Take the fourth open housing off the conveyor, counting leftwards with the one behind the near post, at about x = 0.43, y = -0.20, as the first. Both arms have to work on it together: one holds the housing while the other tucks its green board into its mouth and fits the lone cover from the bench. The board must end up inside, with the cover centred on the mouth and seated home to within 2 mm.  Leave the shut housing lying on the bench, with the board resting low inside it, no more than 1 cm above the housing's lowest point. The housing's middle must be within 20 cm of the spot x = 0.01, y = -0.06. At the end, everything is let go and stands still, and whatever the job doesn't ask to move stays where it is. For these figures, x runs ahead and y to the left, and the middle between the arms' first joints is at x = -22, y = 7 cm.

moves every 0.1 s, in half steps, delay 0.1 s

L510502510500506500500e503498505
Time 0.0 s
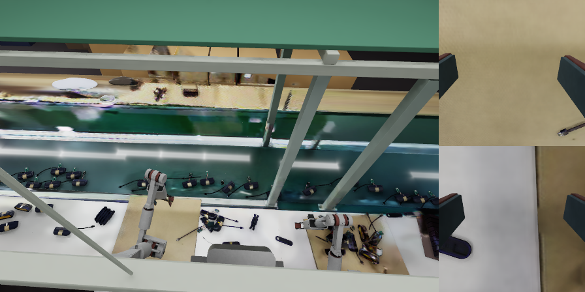C549 R616808368500596526600501496078e631796292 L421805398502600500600498494079e411784336

R503504494 L539508534503520501500e511490517
R503504494 L572510563507536501500e521480532
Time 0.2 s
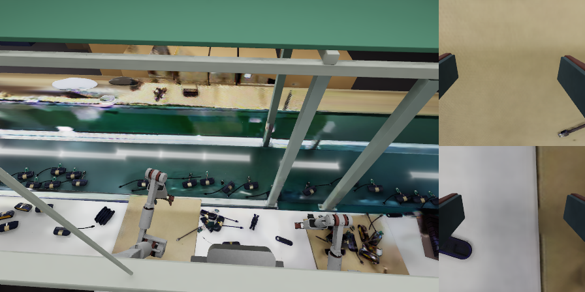C549 R616807368500596527600501496078e631796292 L423805400502600501599498490079e412783338

R503502496 L604512587507552501500e532468547
L628512599509564504500e540456558
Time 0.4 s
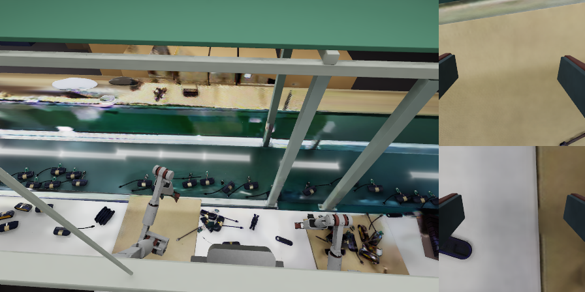C549 R616807368500596527600501496078e631796292 L432806409502600503596499473079e414781342

L642512603514570509500e544450560
L644512600516574512500e546442561
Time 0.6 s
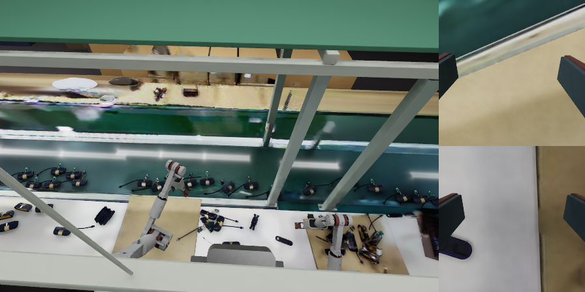C549 R616807368500596527600501496078e631796292 L447807421501600508586503449079e419776348

L635512591516574517500e549436558
L621510582515568519500e549436553
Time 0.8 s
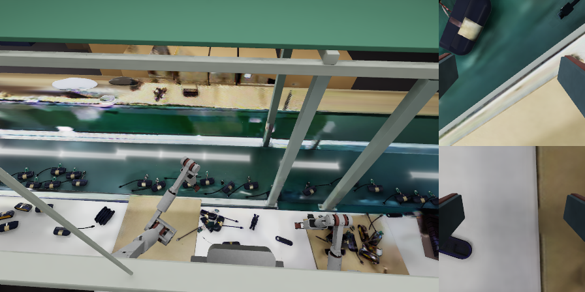C549 R616807368500596526600501496078e631796292 L463808432500599514567511427079e424769355

L602508572513560520500e545438546
L578504560512550518500e537446535
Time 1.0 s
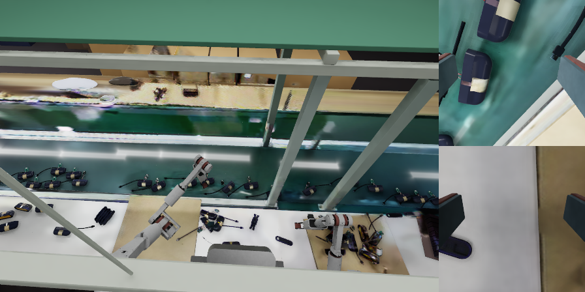C549 R616808368500596526600501496078e631796292 L475809441497598520545520413079e429762360

L550504543510536515500e526462523
L528504523507520510500e516478512
